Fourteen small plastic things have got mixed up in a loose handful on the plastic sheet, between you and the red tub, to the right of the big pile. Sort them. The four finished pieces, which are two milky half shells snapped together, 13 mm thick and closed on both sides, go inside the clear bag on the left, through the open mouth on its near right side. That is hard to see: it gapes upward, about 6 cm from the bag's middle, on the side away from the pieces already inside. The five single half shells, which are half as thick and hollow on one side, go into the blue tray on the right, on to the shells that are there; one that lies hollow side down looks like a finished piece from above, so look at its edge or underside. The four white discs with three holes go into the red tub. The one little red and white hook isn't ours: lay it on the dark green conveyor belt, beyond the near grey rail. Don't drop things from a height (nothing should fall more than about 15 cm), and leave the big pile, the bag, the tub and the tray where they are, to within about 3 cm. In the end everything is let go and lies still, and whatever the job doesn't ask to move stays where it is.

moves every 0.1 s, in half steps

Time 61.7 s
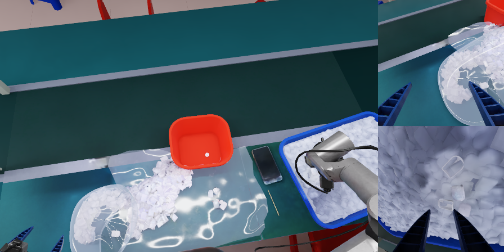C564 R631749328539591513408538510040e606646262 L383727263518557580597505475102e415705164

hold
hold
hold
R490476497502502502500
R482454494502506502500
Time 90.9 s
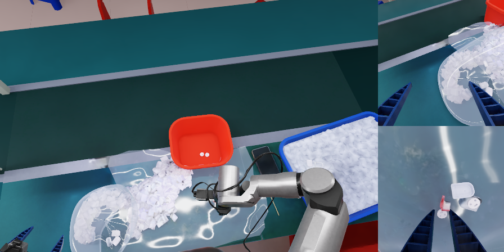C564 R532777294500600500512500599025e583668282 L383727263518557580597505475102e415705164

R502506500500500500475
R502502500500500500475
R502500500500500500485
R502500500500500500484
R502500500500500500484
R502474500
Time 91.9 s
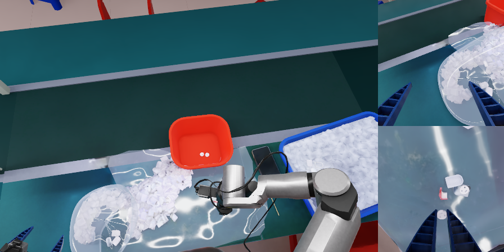C564 R532766294497600503526498597016e588662280 L383727263518557580597505475102e415705164

R487448527509530509490
R475442554509528509490
R469438575507522509490
R463436591507522507490
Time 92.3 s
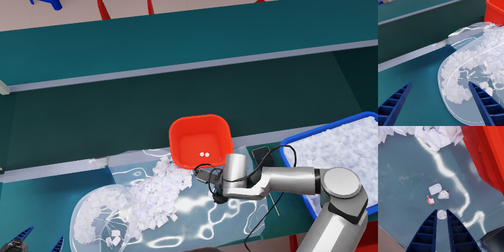C564 R528755304492599509544495590016e588657281 L383727263518557580597505475102e415705164

R461440591507522507490
R457440590509520507490
R461440589509522507490
R459438589507522507490
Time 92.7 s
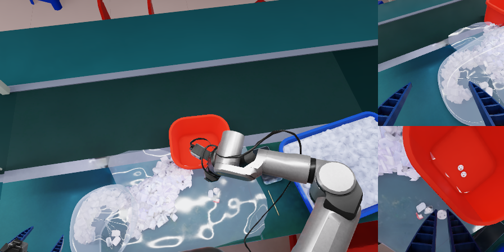C564 R521744322490598515558493581016e582654284 L383727263518557580597505475102e415705164

R459440589507522507490
R473462554506512505490
R490486517
hold
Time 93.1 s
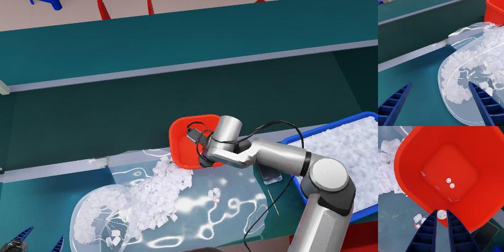C564 R517737331489598519564493577016e577652287 L383727263518557580597505475102e415705164

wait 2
R495506506500504502490e496506502
R488528525504516504490e485520507
R480558546505532509490e471536511
R477584552507540511490e461552512
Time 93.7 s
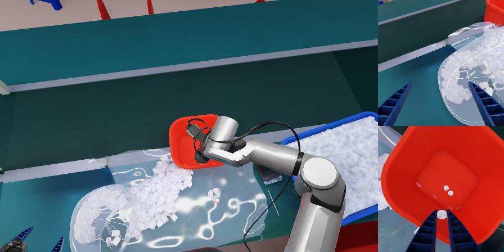C564 R513745338487596524576494565016e574657288 L383727263518557580597505475102e415705164

R479598556509544511490e457562510
R479602548507542511490e455566506
R484594539507538511490e458560502
R490576525505530509490e468548497
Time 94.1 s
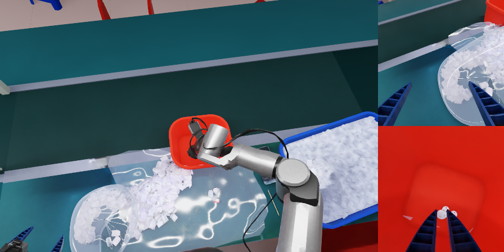C564 R509763348488593534592497540016e565668289 L383727263518557580597505475102e415705164

R495548512504516504490e480530496
R498520504502506502490e492512499
R500506500
hold
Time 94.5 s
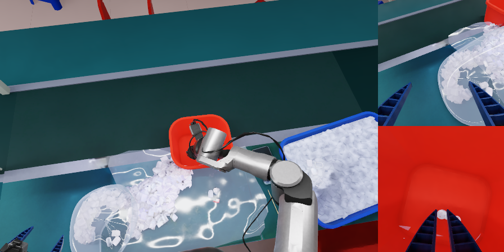C564 R509767349488593536594498535016e563672289 L383727263518557580597505475102e415705164

hold
hold
R500500500500500500514
R500500500500500500510
R500500500500500500507
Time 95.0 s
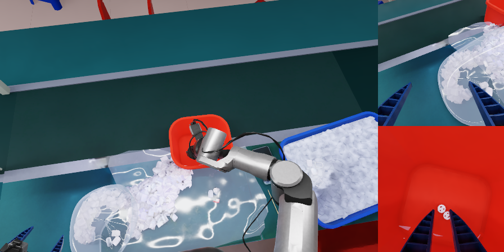C564 R509767349488593536594498535026e563672289 L383727263518557580597505475102e415705164

hold
hold
hold
R500474500498494498500
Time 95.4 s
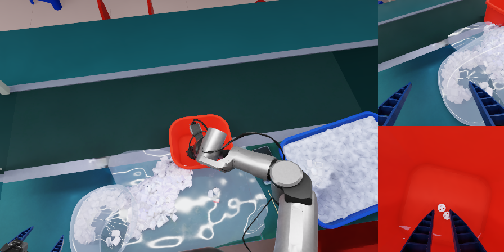C564 R509767348489593535593498536025e564671289 L383727263518557580597505475102e415705164

R498446500498490498500
R502430502496480496500
R506432497493470491500
R525430470493470491500
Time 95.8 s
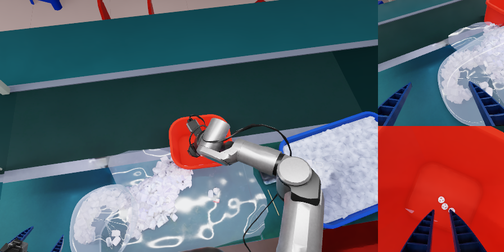C564 R510757347488595529587496549025e565665290 L383727263518557580597505475102e415705164

R538428443495474493500
R549432426495474493500
R550434422495474493500
R552434423495476493500
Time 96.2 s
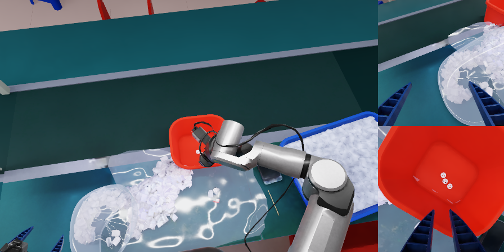C564 R520742331488597521574495567025e580654285 L383727263518557580597505475102e415705164

R552436423495476493500
R530460457498486496500
R509484489
hold
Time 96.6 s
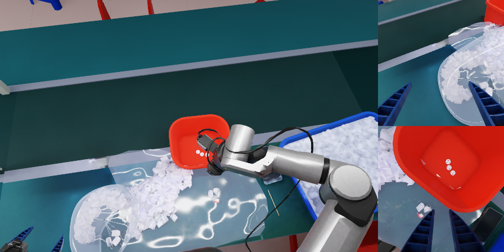C564 R524736323489598518568494573025e587648281 L383727263518557580597505475102e415705164

R502498502
R502498504
R502498502
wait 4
R503522488498492496500e496510504
R509580453491470487500e487534511
R513644401482444478500e476564516
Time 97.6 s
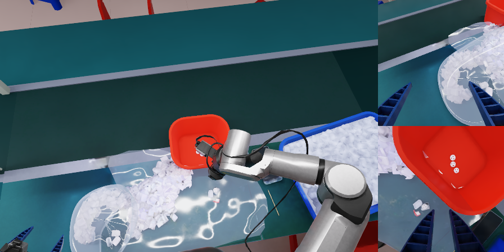C564 R526745318492599515556492583025e585652282 L383727263518557580597505475102e415705164

R515668363476430478500e473580513
R513648359476434482500e475578508
R510598396481456490500e482554502
R503542448490482497500e492524499
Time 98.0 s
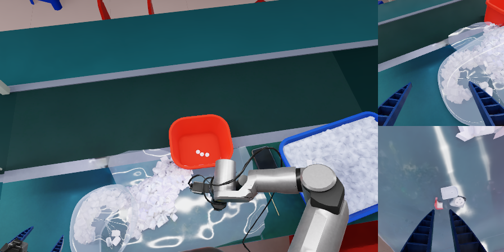C564 R528770297500600501520499598025e581664284 L383727263518557580597505475102e415705164

R501510486
R498502496
R500502496
R500502496
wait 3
R500508498
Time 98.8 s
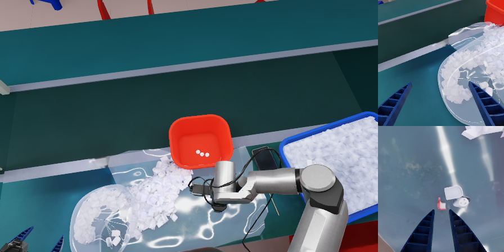C564 R528770295500600500519500598025e581665284 L383727263518557580597505475102e415705164

R500516498
R500524498
R500528500
R500522500
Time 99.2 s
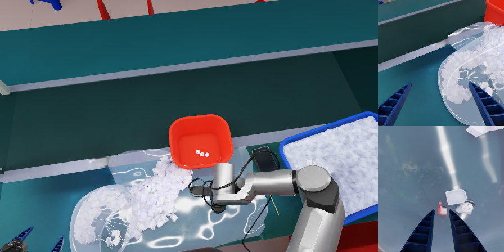C564 R528774295500600500519500598025e580668284 L383727263518557580597505475102e415705164

R502516500
R500512500
R500508500
R500504500500498500474
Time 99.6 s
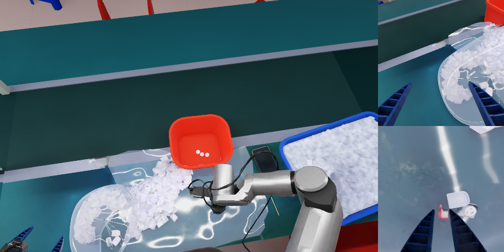C564 R528777295500600500519500598021e580669284 L383727263518557580597505475102e415705164

R500502502500498500474
R500502502500500500485
R500500502500500500485
R500500502500500500485
R505472509502502500490
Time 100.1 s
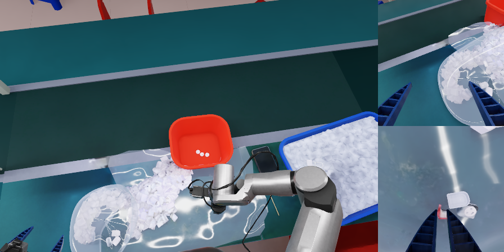C564 R528776295500600500519500598016e580668283 L383727263518557580597505475102e415705164

R511444515504504502490
R530432547514514505490
R548434571519524508490
R559436580521526508490
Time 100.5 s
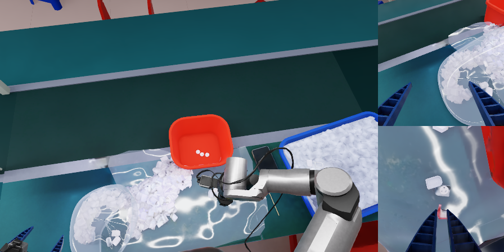C564 R535764304497600509530493595016e589660280 L383727263518557580597505475102e415705164

R559438580521526508490
R559438578521526508490
R559438578521526508490
R559436578521526510490
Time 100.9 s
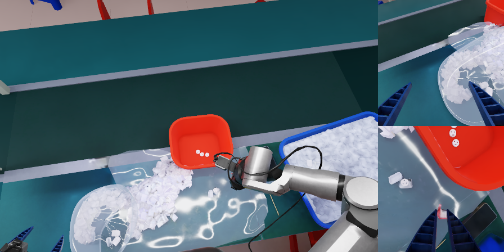C564 R547752319494597524547482586016e598651273 L383727263518557580597505475102e415705164

R559436580521526510490
R537462550514516503490
R514486517506506501490
hold
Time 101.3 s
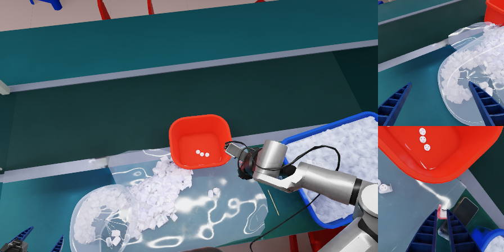C564 R553746327494595532556477580016e601648269 L383727263518557580597505475102e415705164

hold
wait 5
R499500506500502500490e498502502
R500506522502508504490e493508507
R498512544505516507490e489516515
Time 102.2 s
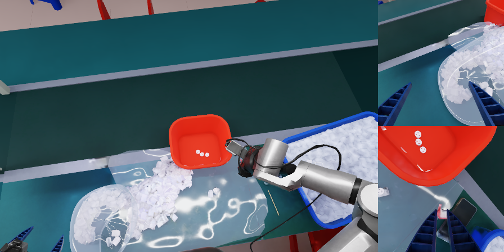C564 R553746331493594534560477577016e601649269 L383727263518557580597505475102e415705164

R500520562507524509490e482524520
R501526576509530511490e477532526
R506530587511536513490e473538528
R509534593513538515490e469544527
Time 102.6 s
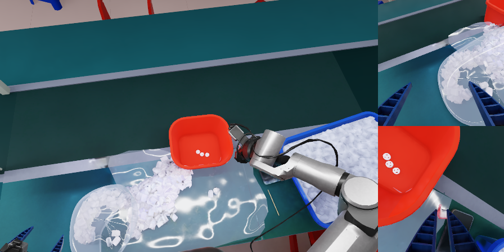C564 R554751347494590542578478559016e596655274 L383727263518557580597505475102e415705164

R515540594514540517490e465548527
R522544590512544517490e464552525
R526548583513544515490e460554524
R527546575513542515490e458554520
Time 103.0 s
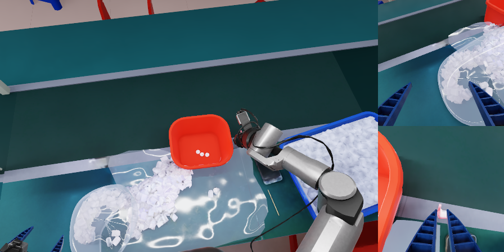C564 R559760365498585553594484529016e589665279 L383727263518557580597505475102e415705164

R530548561511538515490e458552514
R533546553511536513490e461550510
R532544541511534511490e463546509
R527540529509530511490e467540505
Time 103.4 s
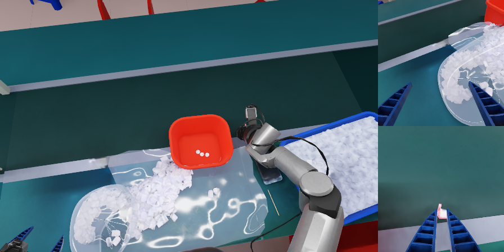C564 R565768376504580560600492503016e581674281 L383727263518557580597505475102e415705164

R524534518505522509490e472532501
R519526512503516506490e480524502
R510516505504510504490e486514501
R502508500e494506499
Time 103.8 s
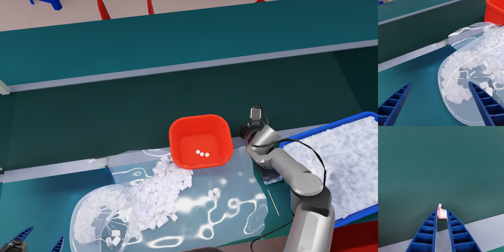C564 R569772378507578562600497493016e578679281 L383727263518557580597505475102e415705164

R498504498
hold
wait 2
R499510508
R501520514
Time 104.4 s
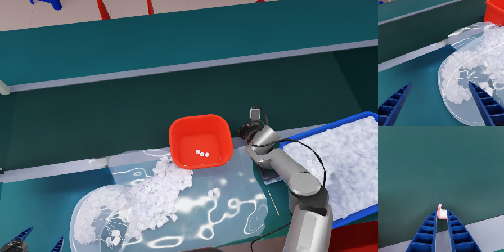C564 R569774378507579561600497493016e576680282 L383727263518557580597505475102e415705164

R502522518
R502518518
R503508512500502500514
R501500506500502500510
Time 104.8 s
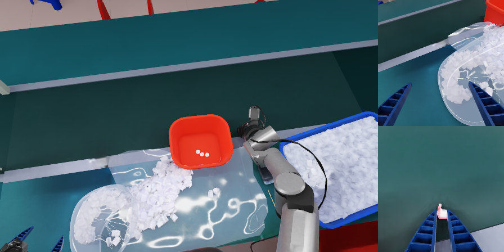C564 R569777381507579561600496493017e569684283 L383727263518557580597505475102e415705164

R500496502500502500507
hold
hold
R506498503
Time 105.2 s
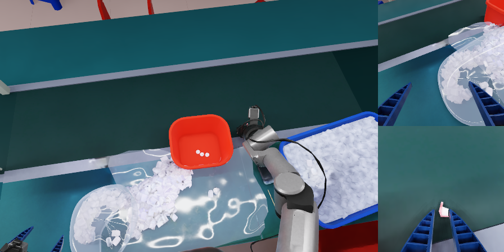C564 R569777381508579561600496493025e569683283 L383727263518557580597505475102e415705164

R503478492
R496460482
R496438482
R495426487
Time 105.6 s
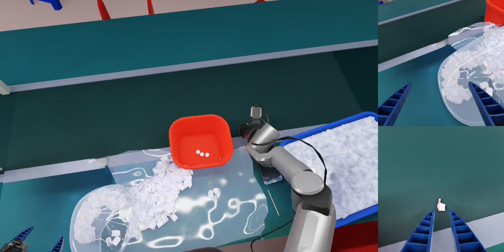C564 R569768378508579561600496492025e579676282 L383727263518557580597505475102e415705164

R496414498e551460487
R496412502e544468484
R496448502
R498484500
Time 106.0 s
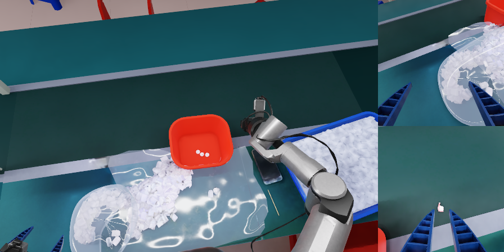C564 R569755378508579561600496492025e586670280 L383727263518557580597505475102e415705164

R498500498
hold
hold
hold
R499496488498496498514
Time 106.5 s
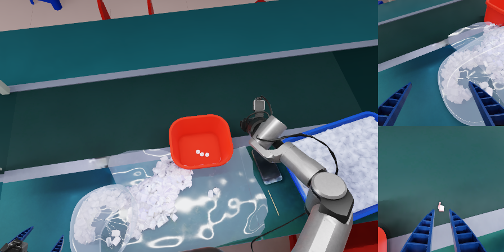C564 R568755377507579561600496493028e586669280 L383727263518557580597505475102e415705164

R498490478498492498514
R496488474498490498508
R497490472496490498500
R495490471496490496500
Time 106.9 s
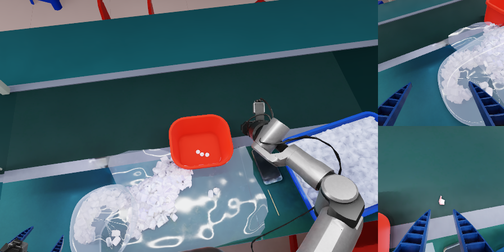C564 R568752373505580560600494499039e591667277 L383727263518557580597505475102e415705164

R494490473496492496500e522502484
R494490473496492498500e520504482
R494490475496492500500
R496490476496492498500
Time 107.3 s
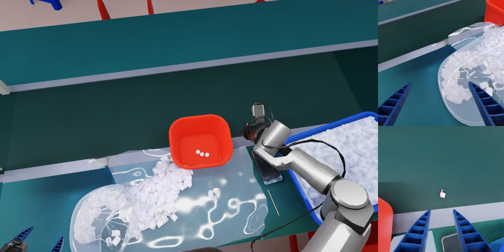C564 R567750368503581558600492505039e594666275 L383727263518557580597505475102e415705164

R494488475496492498500
R492488473496490498500
R494488473498490498500
R495490471496490498500
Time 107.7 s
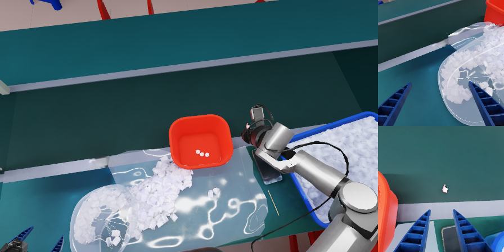C564 R565748363501582557599491511039e597663272 L383727263518557580597505475102e415705164

R497490472496492498500
R496488474496492496500e515494485
R494490475496492498500e513496487
R492490477498492498500
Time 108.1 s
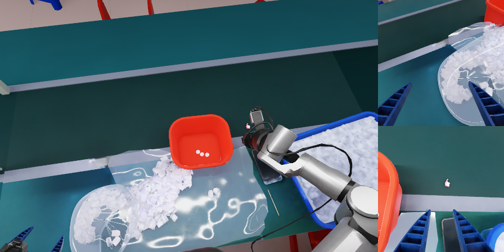C564 R564745358499584554598489518039e600661270 L383727263518557580597505475102e415705164

R496488476498492498500
R494488473496490498500
R496488474496490498500
R494486473496490498500
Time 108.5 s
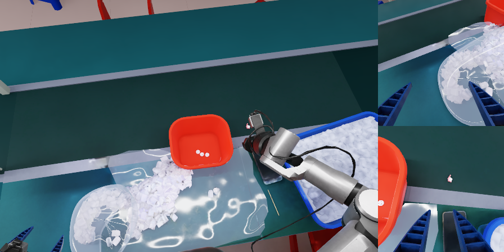C564 R564743352497586552596488525039e603657267 L383727263518557580597505475102e415705164

R494486475498492498500
R492486475498492498500
R494488477498492498500
R494488477496492496500
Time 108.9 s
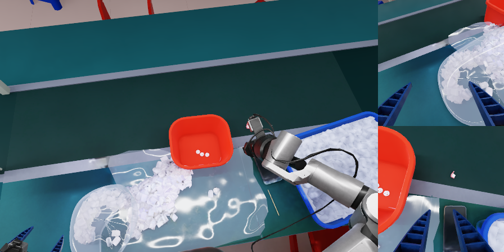C564 R563741346496587550594487531039e604654265 L383727263518557580597505475102e415705164

R494488475496490496500
R492486475498490498500
R494486475498492498500
R492486475496490498500
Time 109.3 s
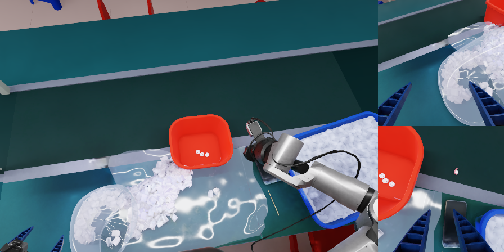C564 R561738341495588547592486537039e606651263 L383727263518557580597505475102e415705164

R492486475496490498500
R494484477498492498500
R494488477498492498500
R496488480498492498500
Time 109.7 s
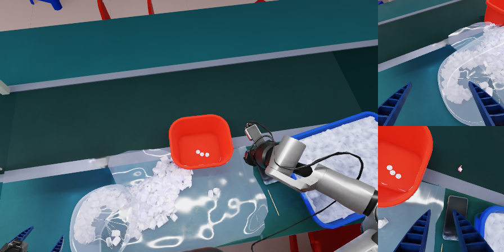C564 R560736336493589545589485543039e607649261 L383727263518557580597505475102e415705164

R496490482498492498500
R496490484498494498500
R496490484498494498500
R495490487
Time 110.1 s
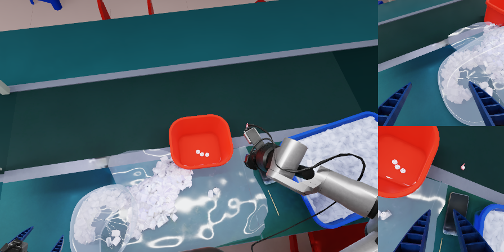C564 R560734333493590543587484547039e608647260 L383727263518557580597505475102e415705164

R497492490498496500500
R497494490498496500500
R497492492500496498500
R497494490
